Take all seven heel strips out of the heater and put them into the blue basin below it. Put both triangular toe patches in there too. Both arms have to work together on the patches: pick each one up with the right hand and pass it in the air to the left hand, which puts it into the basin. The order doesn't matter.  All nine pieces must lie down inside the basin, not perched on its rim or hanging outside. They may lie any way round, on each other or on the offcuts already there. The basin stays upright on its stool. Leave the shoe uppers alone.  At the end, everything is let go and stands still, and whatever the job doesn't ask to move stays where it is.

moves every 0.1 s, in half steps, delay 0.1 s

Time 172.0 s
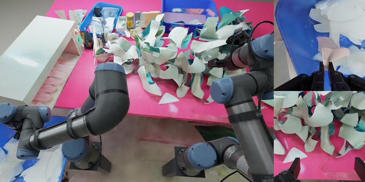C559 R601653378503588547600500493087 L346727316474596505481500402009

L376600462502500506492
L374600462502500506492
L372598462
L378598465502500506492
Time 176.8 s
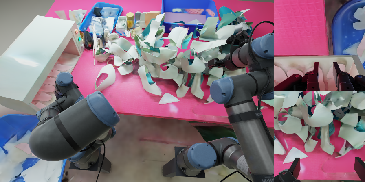C559 R601653378503588547600500493087 L378730374453588509481500402026

L526504658503500514500
L524504658503500512500
L526504658501500512500
L521504656501500512500
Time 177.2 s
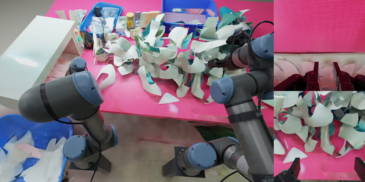C559 R601653378503588547600500493087 L382730403446583511481500402026

L517504655503500514500
L493506652503498516500
L477508649503496518500
L451512639503494518500
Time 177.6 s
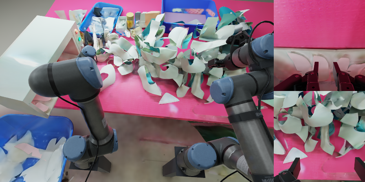C559 R601653378503588547600500493087 L384731431438578511481500402026

L440512631503494518500
L444510599503494514500
L457508574501496512500
L480504533502498506500
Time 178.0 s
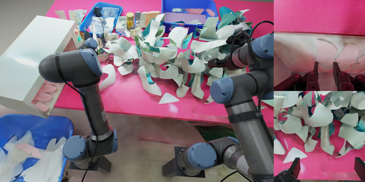C559 R601653378503588547600500493087 L374733453430571511485500401026

L491502515
hold
hold
hold
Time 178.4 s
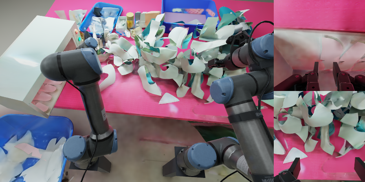C559 R601653378503588547600500493087 L372734456429569510485500401026

L488516501
L476534505
L462554506
L455560507
L460550506
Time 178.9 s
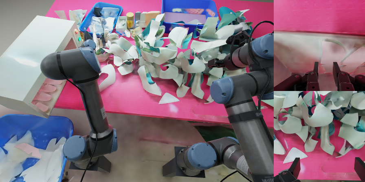C559 R601653378503588547600500493087 L368740456429569511485500401026

L466538504
L478526503
L482522503
L492518504
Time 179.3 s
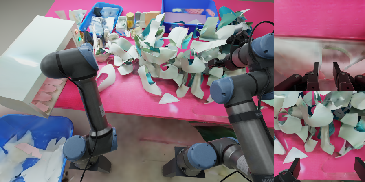C559 R601653378503588547600500493087 L362746457429569511485500401026

L496514502
L500510500498500500474
L500506500498500500474
L500504500500500500476
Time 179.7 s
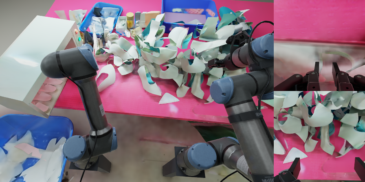C559 R601653378503588547600500493087 L361749457429570510485500401009

L500502500500500500492
L500500500500500500492
L500502500498500500492
hold
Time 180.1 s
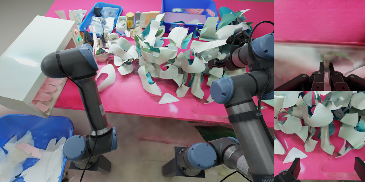C559 R601653378503588547600500493087 L361749457429570510485499401009

hold
hold
L514482501
L528464504
L550440503500500498492
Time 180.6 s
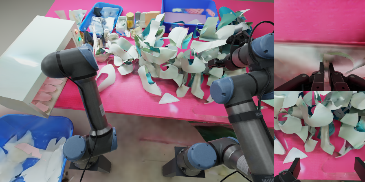C559 R601653378503588547600500493087 L362748457429570510485499401009

L560432500500500494492
L585416487501502488492
L604408476499504484492
L603394454497504480492
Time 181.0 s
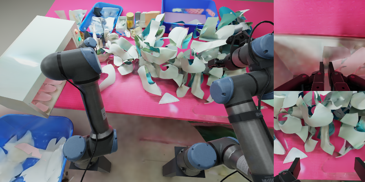C559 R601653378503588547600500493087 L377733456433574510484499401009

L588388439497504476492
L565384418496502474492
L554382409496502472492
L535394394495502476492
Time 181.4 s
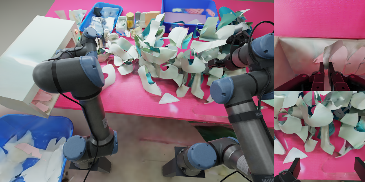C559 R601653378503588547600500493087 L390715445444583509482499402009

L525408385497502476492
L508436370497502482492
L498450362497500484492
L483476349499500490492
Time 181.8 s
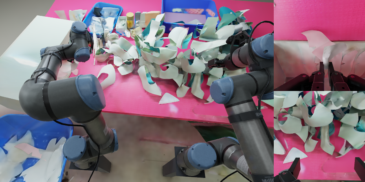C559 R601653378503588547600500493087 L394700423456590508481500402009

L475486344498500492492
L470498340500500494492
L470498340498500494492
L470500338500500494492
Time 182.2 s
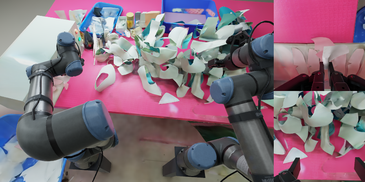C559 R601653378503588547600500493087 L389697395461592507481500402009

L470500340498500494492
L468504342500500494492
L465510346498500492492
L457522349498500492492
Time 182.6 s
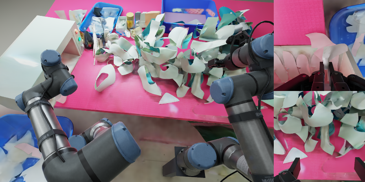C559 R601653378503588547600500493087 L384698366465593507481500402009

L451532355499500490492
L440548362499500490492
L434558370499500490492
L423572389498500492492
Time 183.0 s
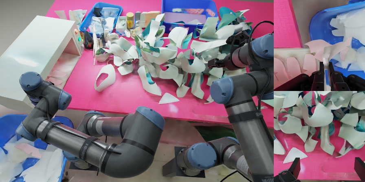C559 R601653378503588547600500493087 L372706337471596505481500402009

L414578405498500494492
L400586430
L393588443
L384594463
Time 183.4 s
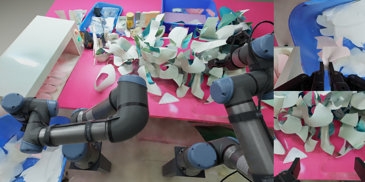C559 R601653378503588547600500493087 L357718323474596505481499402009

L379598473502500502492
L375602482502500504492
L375602484502500506492
L371600486
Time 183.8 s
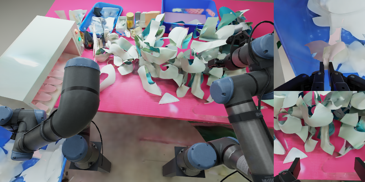C559 R601653378503588547600500493087 L335736318472596505481500402009

L371598486502500506492
L377600486
L385602487502500506492
L413606487
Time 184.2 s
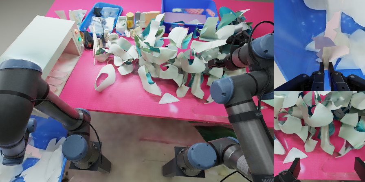C559 R601653378503588547600500493087 L312754316469595506481500402009

L439608488502500504492
L481612491
L500612494
L532618496
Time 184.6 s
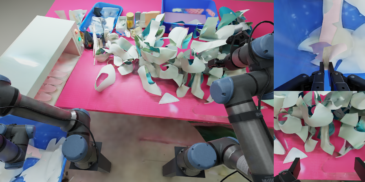C559 R601653378503588547600500493087 L302774314467594506480500402009

L546620495
L558624496
L558622496
L558624496
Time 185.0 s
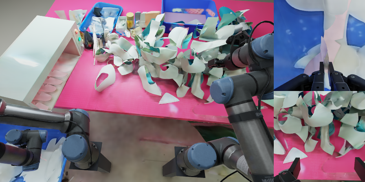C559 R601653378503588547600500493087 L310796313467594506480500402009

L558622496
L546598497
L536576498
L516536499
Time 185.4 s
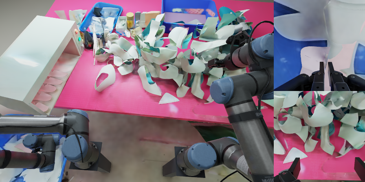C559 R601653378503588547600500493087 L320816312467594506480500402009

L506516500
hold
hold
hold
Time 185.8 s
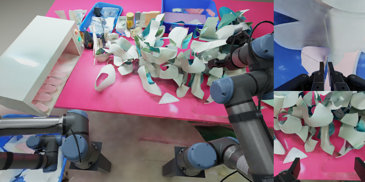C559 R601653378503588547600500493087 L321820312467594506480500402009

L498498500500500502518
L500498500500500502518
L506474496500500498518
L514454495500500494507
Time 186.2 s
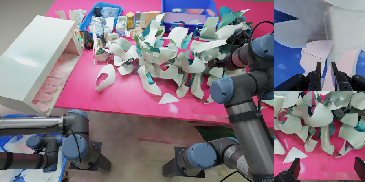C559 R601653378503588547600500493087 L321819312466594506480500402023

L521406489498500492500
L525378485496500492500
L535354486497500490500
L539354488497500490500
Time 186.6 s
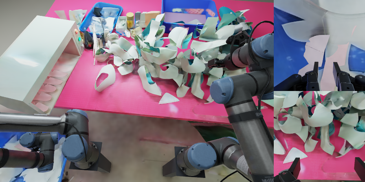C559 R601653378503588547600500493087 L325802310472596506480500402027

L548358499498500494500
L554362505
L563368518
L569370524
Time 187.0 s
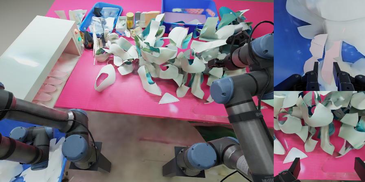C559 R601653378503588547600500493087 L336773311475597505480500402027

L578378537500500504500
L584382543502500508500
L589388554501500512500
L591390558503500512500
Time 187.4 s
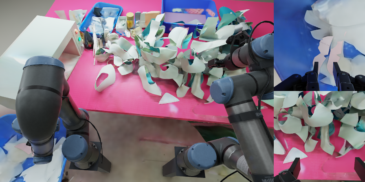C559 R601653378503588547600500493087 L349754317473596505480500402027

L588402567501500512500
L584410573501498512500
L571428590501500514500
L562438602503500514500
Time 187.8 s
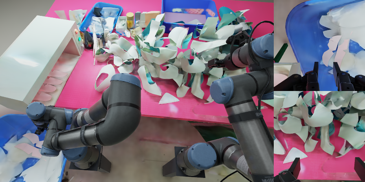C559 R601653378503588547600500493087 L366735332464593507481500402027

L551462619503500514500
L542472629503500514500
L533492644503500514500
L527498650503500516500
